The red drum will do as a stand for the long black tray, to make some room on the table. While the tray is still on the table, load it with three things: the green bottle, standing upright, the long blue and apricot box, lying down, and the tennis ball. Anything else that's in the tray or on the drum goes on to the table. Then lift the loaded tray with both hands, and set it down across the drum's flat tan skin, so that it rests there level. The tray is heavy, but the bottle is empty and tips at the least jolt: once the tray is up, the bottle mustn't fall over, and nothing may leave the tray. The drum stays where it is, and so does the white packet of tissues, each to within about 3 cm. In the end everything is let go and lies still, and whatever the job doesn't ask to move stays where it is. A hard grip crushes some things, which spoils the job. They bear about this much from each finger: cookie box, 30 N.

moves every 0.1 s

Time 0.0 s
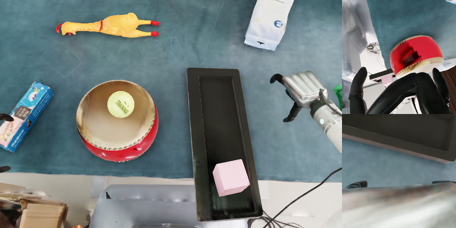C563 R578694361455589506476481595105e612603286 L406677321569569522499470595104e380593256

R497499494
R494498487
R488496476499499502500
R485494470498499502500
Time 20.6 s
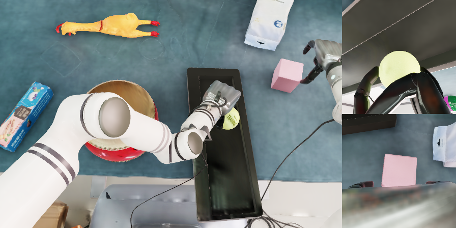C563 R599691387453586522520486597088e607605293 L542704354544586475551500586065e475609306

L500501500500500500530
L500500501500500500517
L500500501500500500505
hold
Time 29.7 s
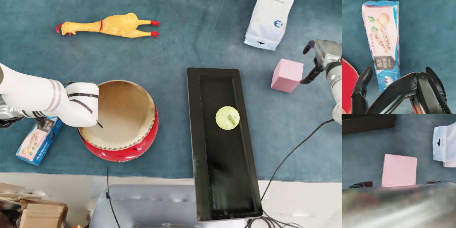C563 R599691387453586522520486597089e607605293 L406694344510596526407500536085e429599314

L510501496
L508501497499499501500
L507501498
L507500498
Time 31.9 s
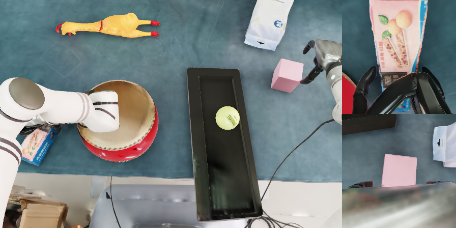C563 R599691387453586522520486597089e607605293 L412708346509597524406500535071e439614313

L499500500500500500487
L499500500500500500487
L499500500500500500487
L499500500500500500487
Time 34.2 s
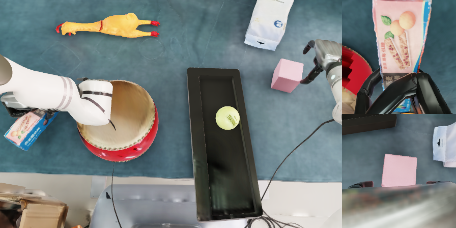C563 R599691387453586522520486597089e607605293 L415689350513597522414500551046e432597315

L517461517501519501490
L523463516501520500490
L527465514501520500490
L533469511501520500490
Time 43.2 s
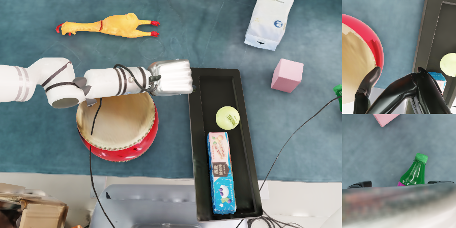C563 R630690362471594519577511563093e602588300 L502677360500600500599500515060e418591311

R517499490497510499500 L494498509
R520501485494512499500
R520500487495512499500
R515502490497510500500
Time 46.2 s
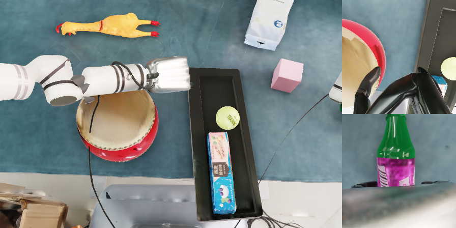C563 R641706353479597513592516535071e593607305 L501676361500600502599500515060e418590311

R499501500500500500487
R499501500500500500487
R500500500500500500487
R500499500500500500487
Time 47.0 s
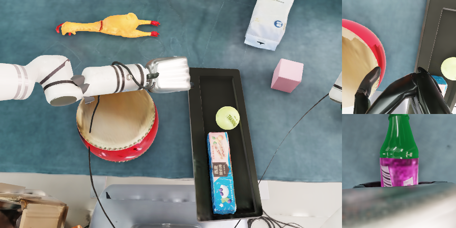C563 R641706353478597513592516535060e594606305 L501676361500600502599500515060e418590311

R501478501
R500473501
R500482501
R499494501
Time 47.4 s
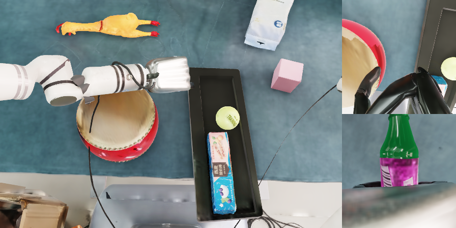C563 R641697353479597513593515535060e596598304 L501676361500600502599500515060e418590311

R498501500
hold
hold
R494497501502499502490
R488493503504498503490
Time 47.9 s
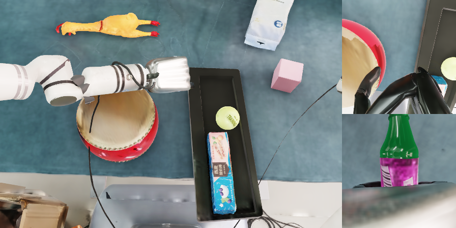C563 R639697353477596515592516535060e597596304 L501676361500600502599500515060e418590311

R480488505508497506490
R472485506511496508490
R479489504507496506490
R478491504507496506490
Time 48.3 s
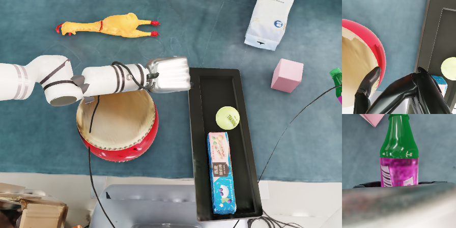C563 R630692356467591527589520541060e601588300 L501676361500600502599500515060e418590311

R473490506511497508490
R474491505509496507490
R473491505509496507490
R469490507511496508490
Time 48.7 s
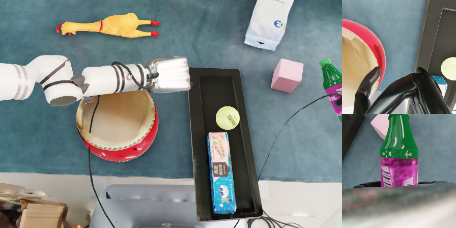C563 R618688359456581539585522548060e605585296 L501676361500600502599500515060e418590311

R473492505509495506490
R474491505509496506490
R471490506511496508490
R473492505509496507490
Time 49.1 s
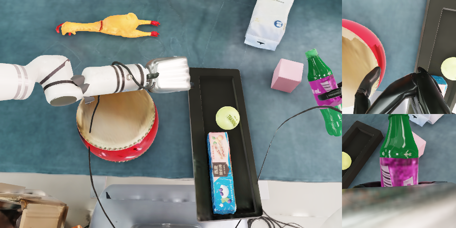C563 R608685362447571546580523555060e608584293 L501676361500600502599500515060e418590311

R474493505509496507490
R470491507511496508490
R472494504509496507490
R472495505509497507490
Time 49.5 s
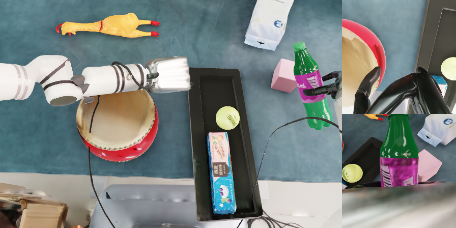C563 R595681365437557553574523563060e611589290 L501676361500600502599500515060e418590311

R469493507511497508490
R471494505510496507490
R472495505510496507490
R470494507511497508490
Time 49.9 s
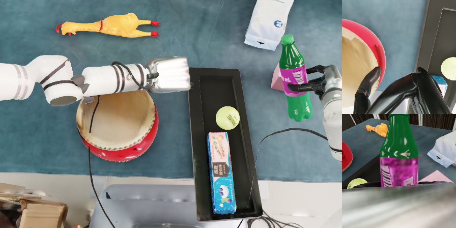C563 R583679368429541558569520570060e612597287 L501676361500600502599500515060e418590311

R471495505509497507490
R471495506510497507490
R469495508511496508490
R473497506509496507490
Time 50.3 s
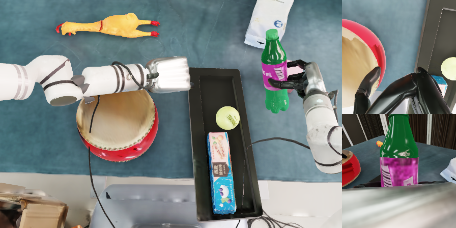C563 R571676371423524559563516576060e611607286 L501676361500600502599500515060e418590311

R474496506510497507490
R469496508512497508490
R471498506510497507490
R473499506509497507490
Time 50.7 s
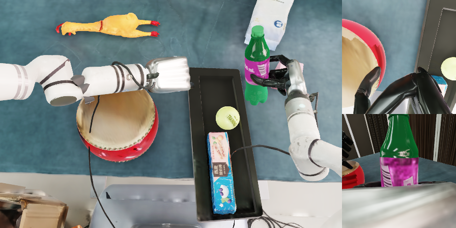C563 R559674374418506557558511581060e607618285 L501676361500600502599500515060e418590311

R472500508510497507490
R472501506510497506490
R476504505508497505490
R481506504507497504490
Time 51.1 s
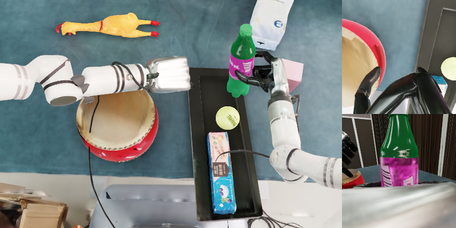C563 R549675377416491554554505584060e601628285 L501676361500600502599500515060e418590311

R484507503506498504490
R487506502504498503490
R489505502503498502490
R493503502503499501490
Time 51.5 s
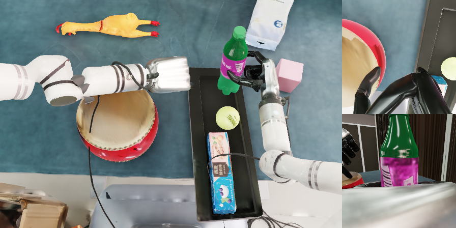C563 R545676378416484552552503585060e596633285 L501676361500600502599500515060e418590311

R493505500503499501490
R494505500
R494506501502499501490
R494504501503499502490
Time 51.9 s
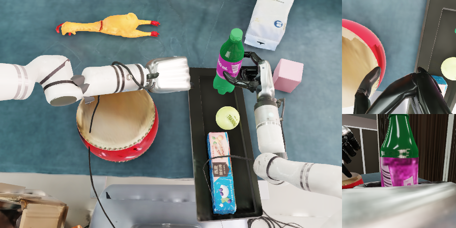C563 R542678379416480550551501586060e593636285 L501676361500600502599500515060e418590311

R496505500
R497503500
R499500500
hold
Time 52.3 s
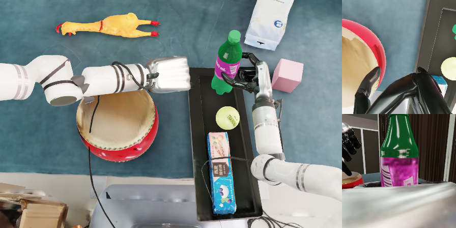C563 R541679379416479550551500586060e591637285 L501676361500600502599500515060e418590311

hold
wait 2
R500504500
R499508500
R498513500
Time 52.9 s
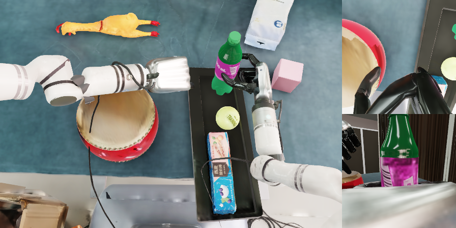C563 R542680379416479550551500586060e590638285 L501676361500600502599500515060e418590311

R497515499
R498513499
R498509500
R499504500500499500533
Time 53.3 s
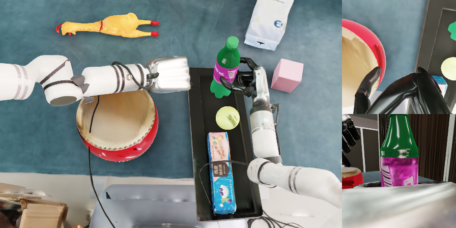C563 R541684379416479550551500586062e587640285 L501676361500600502599500515060e418590311

R499502500500499500533
R499501500500500499520
R499501500500500499505
hold
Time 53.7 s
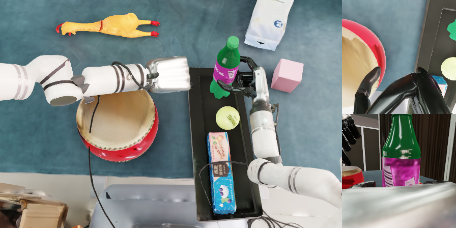C563 R541685379415480549551499586081e587640285 L501676361500600502599500515060e418590311

hold
hold
R510502494
R520505489
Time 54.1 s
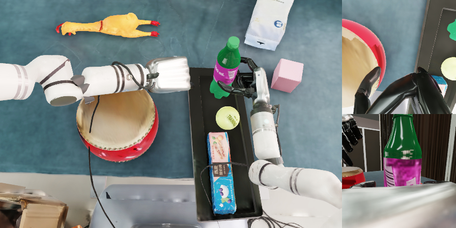C563 R542685378415479549550500587081e588640284 L501676361500600502599500515060e418590311

R526503487
R522498488
R519495489
R515497491
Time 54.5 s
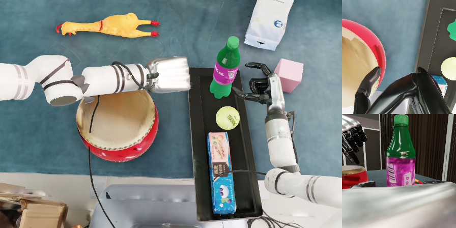C563 R551685373415479549551500586081e594637281 L501676361500600502599500515060e418590311

R513489493e515487499
R512480493e520482500
R508484496
R504495498
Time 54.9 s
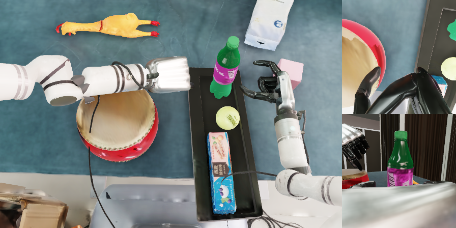C563 R554679371415479549550499586081e600633281 L501676361500600502599500515060e418590311

hold
hold
hold
hold
hold
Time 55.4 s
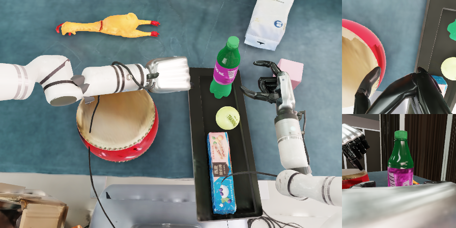C563 R554679371415480549550499586081e600633280 L501676361500600502599500515060e418590311

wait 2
R500500497501498498495
R500499494503497496495
R502498489506494492492
R503498484509492489493
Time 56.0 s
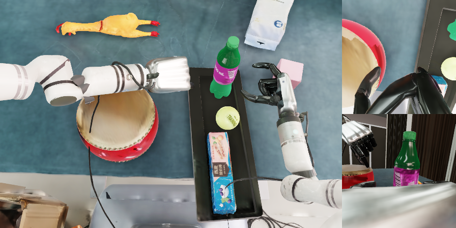C563 R554679367411483542544491589077e601632280 L501676361500600502599500515060e418590311

R503498481511491486492
R502498480511490486495
R502498480511489486494
R503499480511489485500
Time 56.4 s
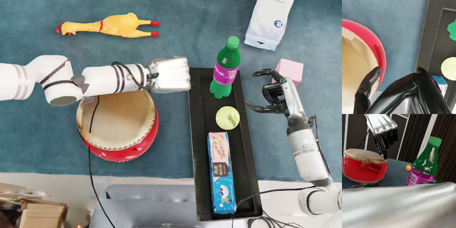C563 R555678359404496527527470592067e602632278 L501676361500600502599500515060e418590311

R503499480511490485495
R503498480511490486500
R502498480511489486495
R502499480511489486500
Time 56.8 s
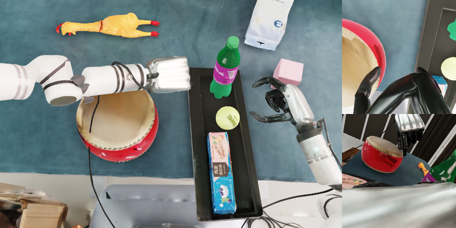C563 R555677351402513513506454588060e602632277 L501676361500600502599500515060e418590311

R502499479511489486500
R502500479511489486500
R502500479511489486494
R502500479511490485494
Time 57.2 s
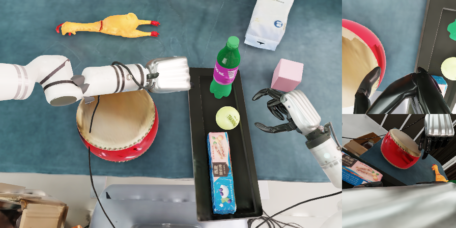C563 R556677343405531502482442579054e603631277 L501676361500600502599500515060e418590311

R502501479511490486494
R502501479511489487500
R502502480511489486500
R501502479511489486500
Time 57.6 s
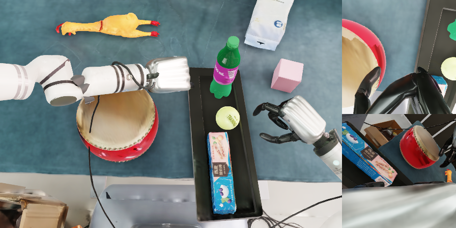C563 R557678334414550495460437566049e605629277 L501676361500600502599500515060e418590311

R501502480511489486494
R501502480510488486494
R501503480510488486495
R501503480510489487500
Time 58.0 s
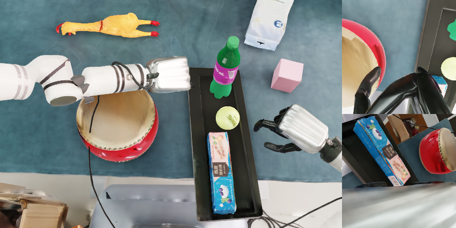C563 R557679328425566492440438551042e607625279 L501676361500600502599500515060e418590311

R500505479510489487500
R500505480510489487500
R500506480509489487500 L506505501
R501508481509489487500 L512510503
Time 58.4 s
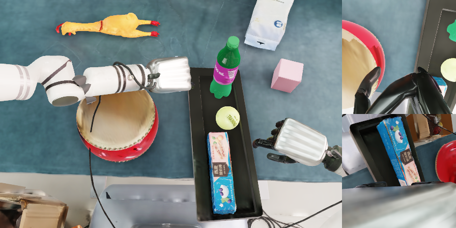C563 R558682319443582493420447529041e609618281 L503678362499600502599500515060e419592311

R500509484508490488500 L520518504
R500509487507491490500 L524523506
R500508489506492491500 L524524504
R500509490507493491500 L524524504
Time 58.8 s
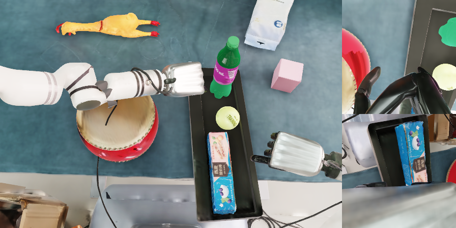C563 R558686314457590497411457514041e610613284 L512686364500600502599500515060e427600314

R500509491507493491500 L522525505
R500509491505493492500 L519524503
R500505495503495495500 L512515502
R499509495505494493500 L509512501
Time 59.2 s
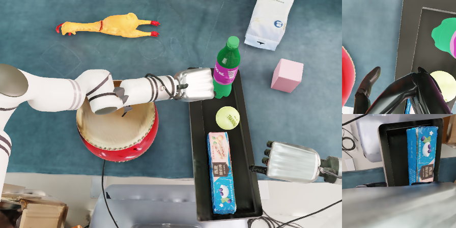C563 R558689311467594501406467503041e610610286 L518694366500600502599500515060e436607315

R499513494507492490500 L508512502
R499511493505493492500 L507511500
R500509496505495494500 L504505499
R500509498505495494500 L501501499
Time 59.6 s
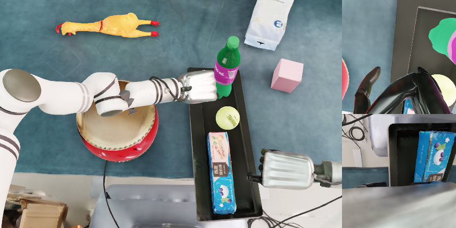C563 R558694309477597507403477493041e610608287 L520697366500600502599500515060e439609314

R500508498504496494500
R500506499503496495500
R499505498502496496500
R499505500503496496500
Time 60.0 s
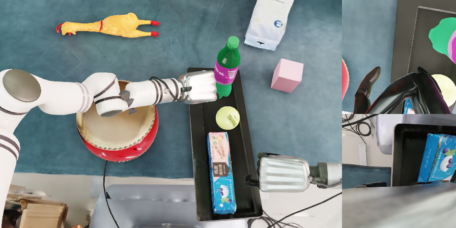C563 R558696308483598510402485487041e610606289 L520697366499600502599500515060e439610314

R499505499503497496500
R500505499503497497500
R500502499
hold
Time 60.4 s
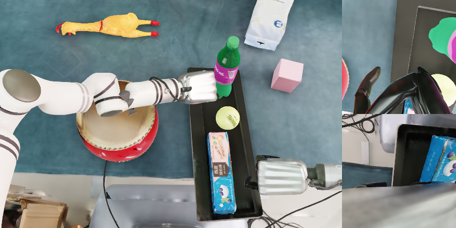C563 R558698308486598512402488484041e609606289 L520697366500600502599500515059e439610314

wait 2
R499511500 L500511501
R499520500 L500520501
R498521498 L500523498
R498516499 L502518498
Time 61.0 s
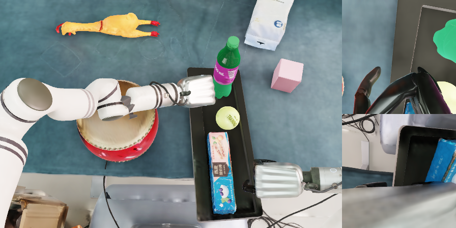C563 R558704308487598512402489483040e608611289 L520703366500600502599500515059e442614313

R499509500 L501511499
R499507501 L501508499
R499507501 L501508500
R499507501 L500509499
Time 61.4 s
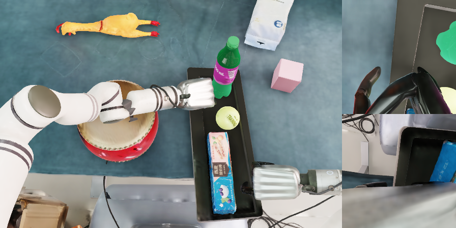C563 R558708308487598512402489483040e607616288 L520707366500600502599500515059e444617312

R499506501 L501508498
R499505501 L501507499
R499505501 L500506499
R499505501 L500506499
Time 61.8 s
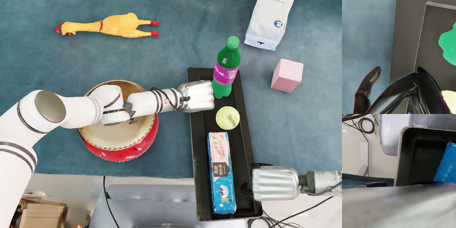C563 R558711308487598512402489483040e606619287 L520710366500600502599500515059e446620311

R499505501 L501506499
R499502501500501501495 L501504499500501500495
R499500501500501501495 L501501499500501500495
R499499501500501500491 L500500499500501500491
